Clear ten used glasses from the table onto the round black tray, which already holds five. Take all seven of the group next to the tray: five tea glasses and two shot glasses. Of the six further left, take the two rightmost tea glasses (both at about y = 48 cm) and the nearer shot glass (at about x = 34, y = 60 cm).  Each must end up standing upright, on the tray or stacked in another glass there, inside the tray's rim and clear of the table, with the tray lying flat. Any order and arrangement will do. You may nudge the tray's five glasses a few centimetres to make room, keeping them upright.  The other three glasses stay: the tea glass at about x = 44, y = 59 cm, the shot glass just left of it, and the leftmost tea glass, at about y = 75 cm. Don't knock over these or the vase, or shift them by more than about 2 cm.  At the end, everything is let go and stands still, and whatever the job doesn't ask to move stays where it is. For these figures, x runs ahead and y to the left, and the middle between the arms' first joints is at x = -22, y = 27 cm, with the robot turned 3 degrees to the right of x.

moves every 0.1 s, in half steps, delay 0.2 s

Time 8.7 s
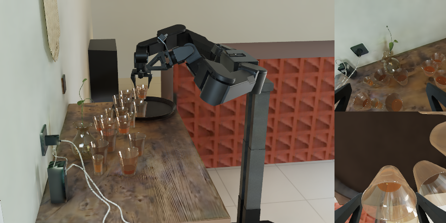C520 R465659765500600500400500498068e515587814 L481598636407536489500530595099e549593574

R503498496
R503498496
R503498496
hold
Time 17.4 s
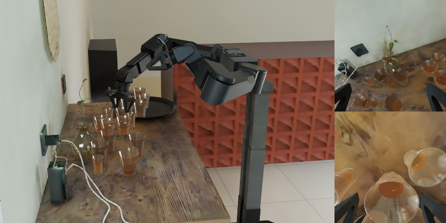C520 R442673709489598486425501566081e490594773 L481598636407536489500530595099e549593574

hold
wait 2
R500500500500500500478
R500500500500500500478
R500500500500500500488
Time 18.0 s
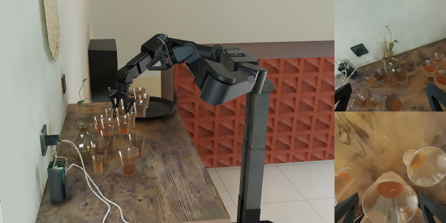C520 R442673709489598486425501566072e490594773 L481598636407536489500530595099e549593574

R500498500500500500492
R500500500500500500492
R500500500500500500492
R502484498
R503468496
R507446493
R508424487
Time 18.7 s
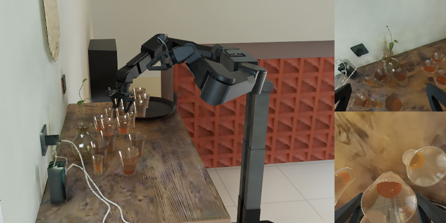C520 R442672710489599488425500566068e491593773 L481598636407536489500530595099e549593574

R517398488496502501490
R523382493494506501490
R538384525494506501490
R554398560496504499490
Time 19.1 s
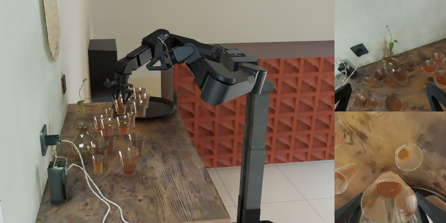C520 R440656710487599490430498571068e494585777 L481598636407536489500530595099e549593574

R558436607498508496490
R561462625496508497490
R565504625498506496490
R562532619499506496490
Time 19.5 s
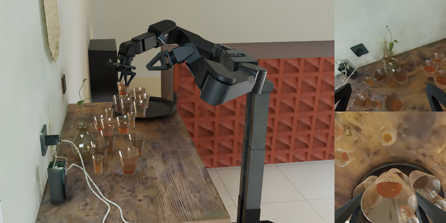C520 R445640729485598489437499578068e503578791 L481598636407536489500530595099e549593574

R555568584501504496490
R547582550499504496490
R542580515
R540578497501494494490
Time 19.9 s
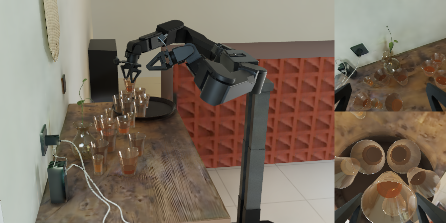C520 R449647750482598490446499584068e511581806 L481598636407536489500530595099e549593574

R531548492499494496490
R531532492499494496490
R527516490500494498490e504520514
R529510490499492496490e504518514
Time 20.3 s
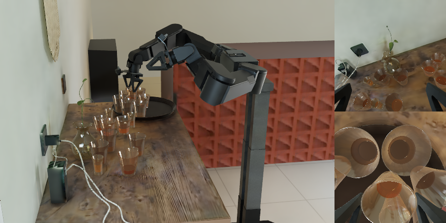C520 R450658750484598491446499584068e510586808 L481598636407536489500530595099e549593574

R530506486496492497490
R527498488496494499490
R526496486496494499490
R526496484496492499490
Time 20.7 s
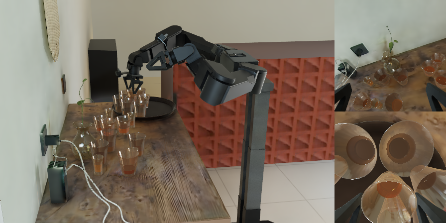C520 R451660751485599492446499584068e510587808 L481598636407536489500530595099e549593574

R519500489498494498490
R509500495
R506500497
R504500499
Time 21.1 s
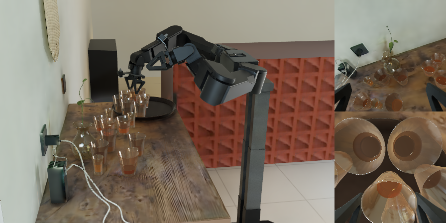C520 R454660750485598491444500583068e510588809 L481598636407536489500530595099e549593574

hold
hold
hold
hold
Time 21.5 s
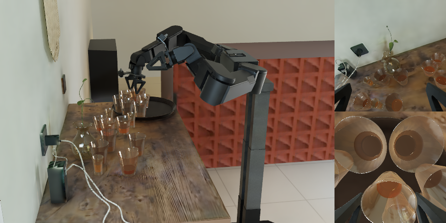C520 R454660750486598490444500583068e510588809 L481598636407536489500530595099e549593574

R500516498
R498532500
R500542500
R501542504
R499532504
R497526504
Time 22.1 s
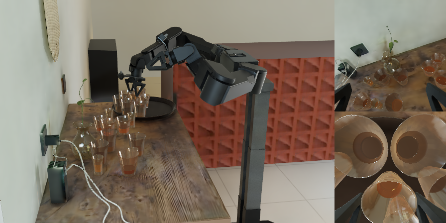C520 R454665749485598488444501583068e510590809 L481598636407536489500530595099e549593574

R499522504e494520499
R497522504e494520499
R498520500
R495516505
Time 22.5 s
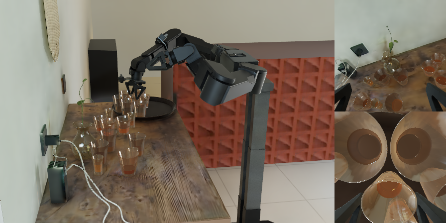C520 R455669749486598489443501582068e509593809 L481598636407536489500530595099e549593574

R493514505
R493512505
R493510505
R493504505
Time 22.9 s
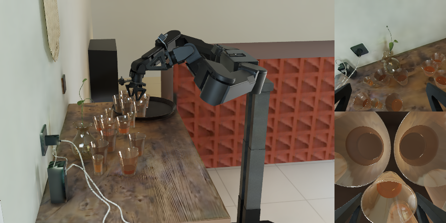C520 R455671749486598489443501582068e508594809 L481598636407536489500530595099e549593574

R491502505
R491502505
R491502505
R493502505
R493502505
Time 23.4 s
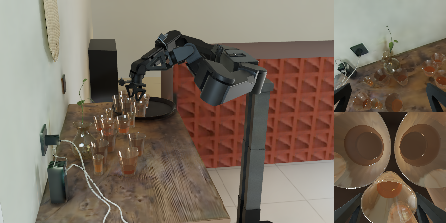C520 R455672749486598489443501582068e508595809 L481598636407536489500530595099e549593574

R495502505
R496502502
R496502502
R497502504
R497502504
R497502504
R496502502
R497500504
R496500502
R496500502
R496500502
R496500502
R496500502
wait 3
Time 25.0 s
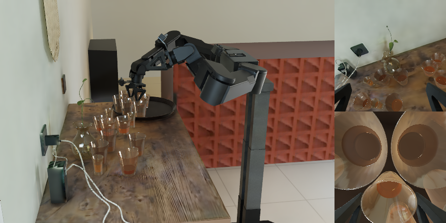C520 R454672749485598490443500582068e508595809 L481598636407536489500530595099e549593574

hold
R500500500500500500514
R500500500500500500506
hold
hold
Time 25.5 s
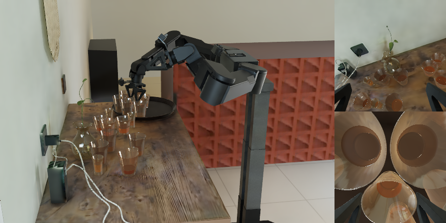C520 R454672749485598490443500582076e508595809 L481598636407536489500530595099e549593574

hold
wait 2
R500484500
R500468500
R500450488
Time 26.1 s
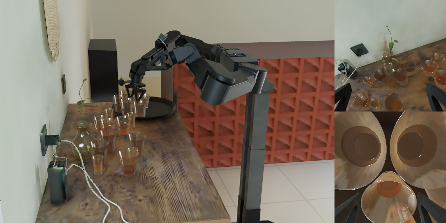C520 R454672750486598490443500582074e508594809 L481598636407536489500530595099e549593574

R499434476
R503434429496496501486
R508442388496492501486
R512454347498484500493
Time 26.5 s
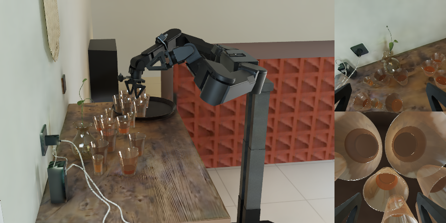C520 R453663748486599492447499585068e507591806 L481598636407536489500530595099e549593574

R516462341498486500500
R515470339498488500500
R510474343496490501500
R506490360496492499500
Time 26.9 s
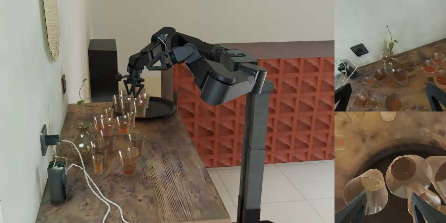C520 R455657720485599491441498581060e498587789 L481598636407536489500530595099e549593574

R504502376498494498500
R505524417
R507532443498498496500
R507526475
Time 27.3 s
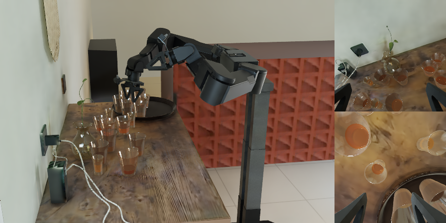C520 R455657696484598490437498578060e492587771 L481598636407536489500530595099e549593574

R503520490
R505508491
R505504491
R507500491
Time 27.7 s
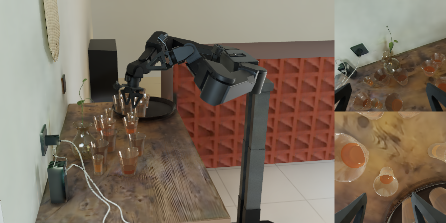C520 R455662695485598490438499578060e490590767 L481598636407536489500530595099e549593574

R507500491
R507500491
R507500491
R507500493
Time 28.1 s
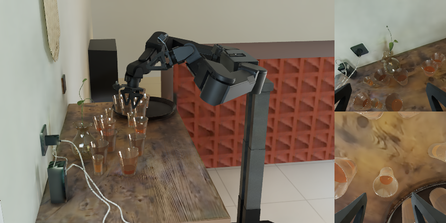C520 R455662694485598490438499578060e490590766 L481598636407536489500530595099e549593574

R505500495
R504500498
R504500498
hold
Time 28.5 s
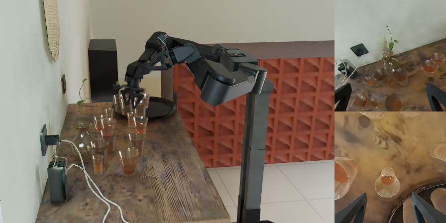C520 R455662694486598490437499578060e490590766 L481598636407536489500530595099e549593574

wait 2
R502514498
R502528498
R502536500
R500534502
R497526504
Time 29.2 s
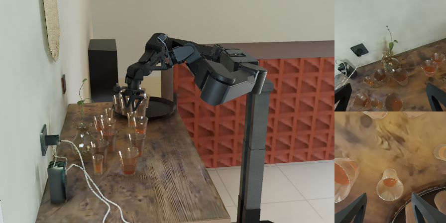C520 R456666693487598488437501578060e489592766 L481598636407536489500530595099e549593574

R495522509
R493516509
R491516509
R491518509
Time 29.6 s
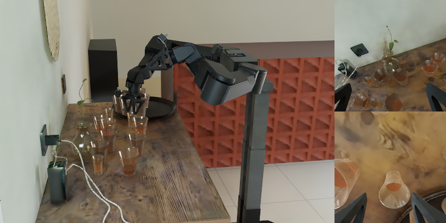C520 R457669692488598487437502578060e489595765 L481598636407536489500530595099e549593574

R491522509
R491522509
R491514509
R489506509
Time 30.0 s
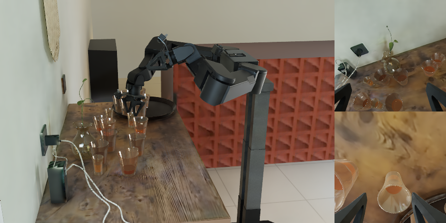C520 R457672692488598487437502578060e488596765 L481598636407536489500530595099e549593574

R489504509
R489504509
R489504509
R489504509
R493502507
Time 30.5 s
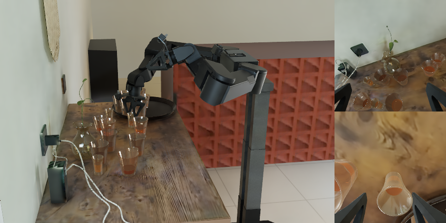C520 R457672692487598488437501578060e488597765 L481598636407536489500530595099e549593574

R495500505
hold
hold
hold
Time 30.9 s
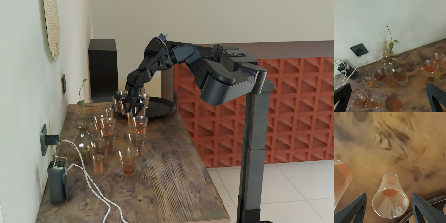C520 R456673693487598489437500578060e488597765 L481598636407536489500530595099e549593574

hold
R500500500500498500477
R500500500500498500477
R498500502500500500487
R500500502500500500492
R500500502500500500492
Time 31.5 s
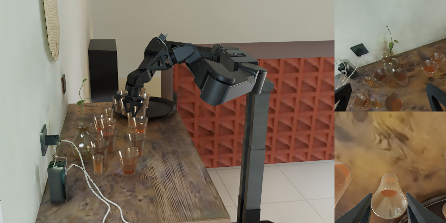C520 R456673693487598489437500578045e488596765 L481598636407536489500530595099e549593574

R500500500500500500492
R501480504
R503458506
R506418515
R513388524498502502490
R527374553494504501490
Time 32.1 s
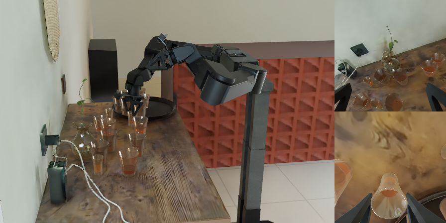C520 R455668695487599491437498578045e490592768 L481598636407536489500530595099e549593574

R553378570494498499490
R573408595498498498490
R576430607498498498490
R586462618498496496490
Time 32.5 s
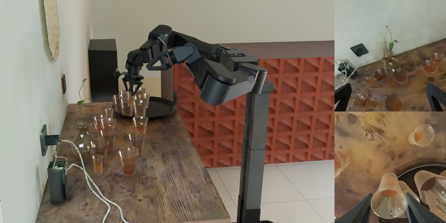C520 R456644710483598491445498584045e498581782 L481598636407536489500530595099e549593574

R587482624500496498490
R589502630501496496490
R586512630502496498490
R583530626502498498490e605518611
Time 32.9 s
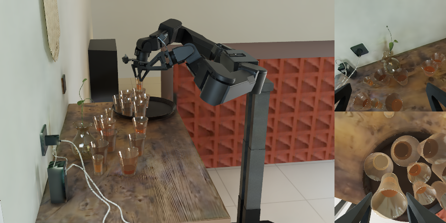C520 R466638736484598491449500586045e513578806 L481598636407536489500530595099e549593574

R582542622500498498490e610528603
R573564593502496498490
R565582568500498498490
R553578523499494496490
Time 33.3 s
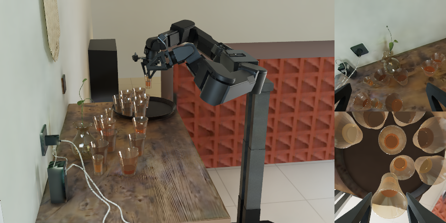C520 R474644764483598492454499589045e530583824 L481598636407536489500530595099e549593574

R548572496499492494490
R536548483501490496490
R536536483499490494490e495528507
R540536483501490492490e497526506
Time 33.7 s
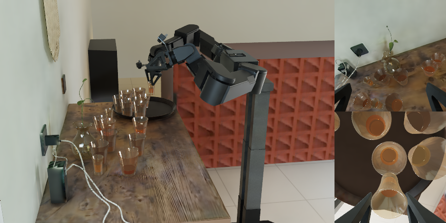C520 R476654769481598492456499590045e535588829 L481598636407536489500530595099e549593574

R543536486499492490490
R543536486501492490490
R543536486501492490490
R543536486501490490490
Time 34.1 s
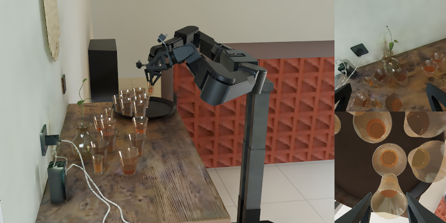C520 R476654768479597492455498589045e535590830 L481598636407536489500530595099e549593574

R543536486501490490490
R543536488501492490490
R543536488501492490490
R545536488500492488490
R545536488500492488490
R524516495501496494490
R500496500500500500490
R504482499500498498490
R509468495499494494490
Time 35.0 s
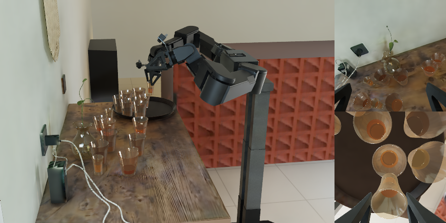C520 R476654768479597492455498589045e535590830 L481598636407536489500530595099e549593574

R511470493499494496490
R509474491
R513484490498498498490
R519486488498494496490
